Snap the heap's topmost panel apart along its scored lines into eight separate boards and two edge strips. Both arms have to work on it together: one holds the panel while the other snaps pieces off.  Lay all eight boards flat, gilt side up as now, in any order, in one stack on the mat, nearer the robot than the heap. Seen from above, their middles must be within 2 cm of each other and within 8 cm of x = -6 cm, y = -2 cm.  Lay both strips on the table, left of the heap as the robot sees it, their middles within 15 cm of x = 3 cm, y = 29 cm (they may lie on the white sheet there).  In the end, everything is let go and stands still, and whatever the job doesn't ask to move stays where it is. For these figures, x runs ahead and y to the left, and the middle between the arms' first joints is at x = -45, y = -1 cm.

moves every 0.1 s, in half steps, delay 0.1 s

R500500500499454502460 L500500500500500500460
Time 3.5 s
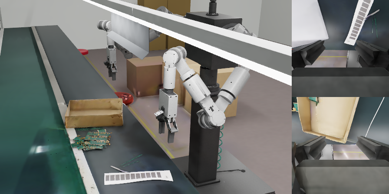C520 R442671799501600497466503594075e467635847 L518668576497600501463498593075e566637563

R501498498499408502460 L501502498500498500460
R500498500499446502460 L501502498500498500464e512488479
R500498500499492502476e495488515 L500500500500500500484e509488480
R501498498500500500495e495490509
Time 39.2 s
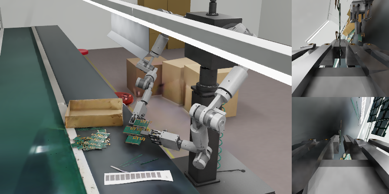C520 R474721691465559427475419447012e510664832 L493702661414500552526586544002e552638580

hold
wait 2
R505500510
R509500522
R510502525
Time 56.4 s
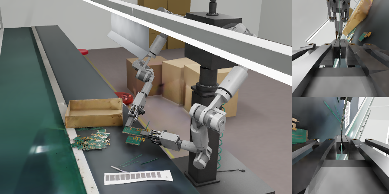C520 R472698675463550422501416445002e500661818 L493702661414500551526586544002e552638580

R499500502512484526498
R500500500511486523498
R493490508506492513498
R488480517
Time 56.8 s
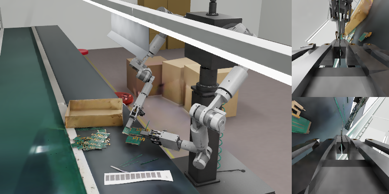C520 R473699676463552423516421440002e495660820 L492701660414499551526586544002e552638580

R487472523
R491466526
R494480517
R499494504
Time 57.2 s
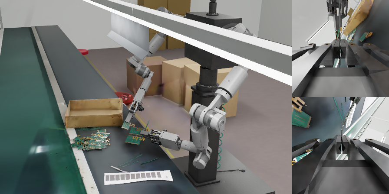C520 R471693680463551422516421440002e493659823 L492701660414499551526586544002e552638580

hold
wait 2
R504528512498508487498e519508511
R516594538491524459498e562524535
R527638561489536443498e591532554
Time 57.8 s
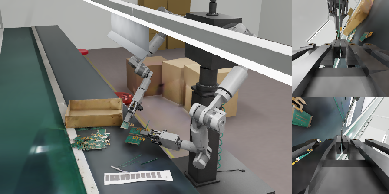C520 R472706686464555425493418443002e499661827 L492701660414499551526586544002e552638580

R525616560493530453498e576522544
R515552529497512480498e535508521
R504510506
hold
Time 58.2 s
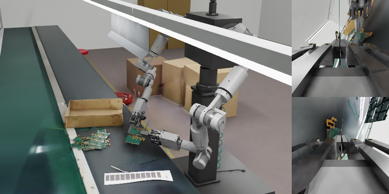C520 R475717692466559427476419446002e507664832 L492701660414499551526586544002e552638580

hold
hold
R500508500
R500514500
R500510500500500500514
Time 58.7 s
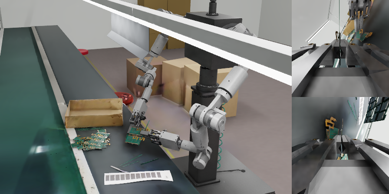C520 R474718691465559427475419447002e508664832 L492701660414499551526586544002e552638580

R501502498500500500512
R500500500500500500510
hold
hold
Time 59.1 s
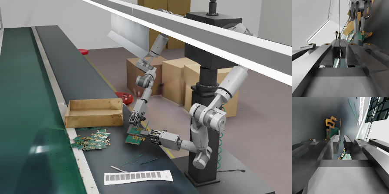C520 R474718691465559427475419447012e508664832 L492701660414499551526586544002e552638580

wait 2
R507502511
R512500521
R510500525
R508472524500500500508
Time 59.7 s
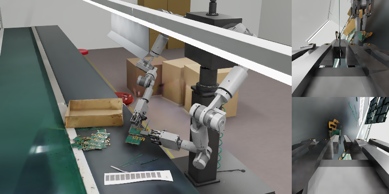C520 R477718694466558426475419447012e509664834 L492701660414499551526586544002e552638580

R509442522502500501508
R517440487497502501506
R521450452494502500500
R523450440491502501500
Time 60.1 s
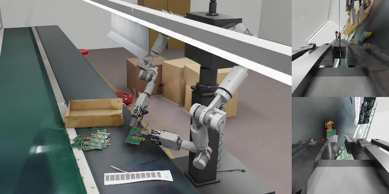C520 R480707693465557426475418448018e511664833 L492701660414499551526586544002e552638580

R523448440491504501500
R521450435491504501500
R517450428491502501500
R511470457
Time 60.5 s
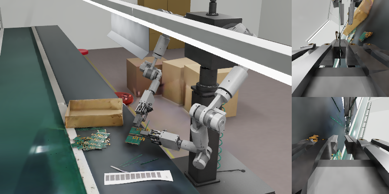C520 R485696678463552423475415455018e516666823 L492701660414499551526586544002e552638580

R504492489
hold
hold
hold
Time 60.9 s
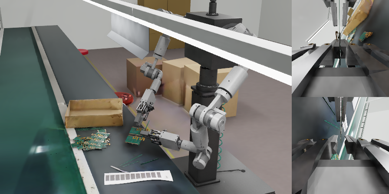C520 R485695676463551422475414455018e517666818 L492701660414499551526586544002e552638580

hold
R496504492
R493510485
R490512481
R490512480
R492510482
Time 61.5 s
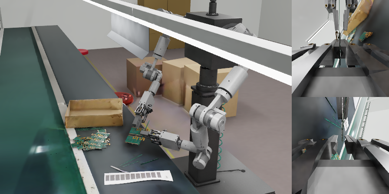C520 R482698673462552423474414455018e516666816 L492701660414499551526586544002e552638580

R493510485
R494508487
R498502493498500499481
R501500498498500499481
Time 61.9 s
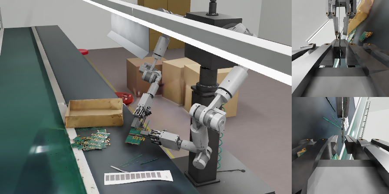C520 R481699671462551423474414456009e515665814 L492701660414499551526586544002e552638580

R500500500500500500491
hold
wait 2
R500500500505494510498
R499500502510486520498
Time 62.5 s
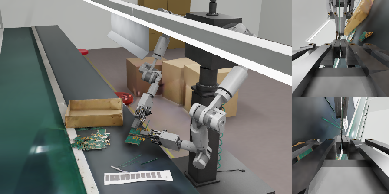C520 R481699671462551423477414454002e514665814 L492702661414500551526586544002e552638580

R497500501511484523498
R497500501513484524498
R497500501513484524498
R498500499511484523498
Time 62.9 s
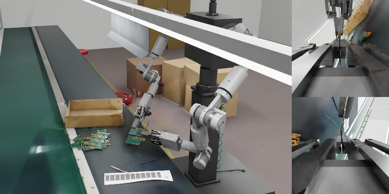C520 R481698670462551422498416446002e508664814 L493702661414500551526586544002e553638580

R498500499511484523498
R500500500511486523498
R495490509506492513498
R490482516
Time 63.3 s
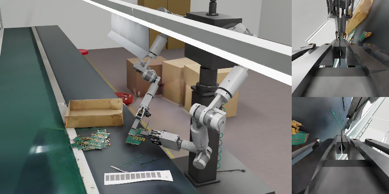C520 R482699672463552423516421440002e502662815 L492701660414499551526586545002e552638580

R489472524
R490464528
R493480514
R497496503
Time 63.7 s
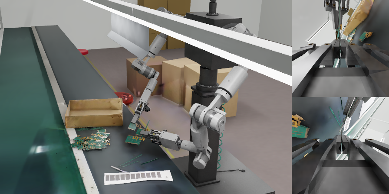C520 R480693676463551422516421441002e500661818 L492701660414499551526586544002e552638580

hold
hold
R497530516498506487498e513506517
R484594556493524459498e537514556
R476638591489536441498e553516583
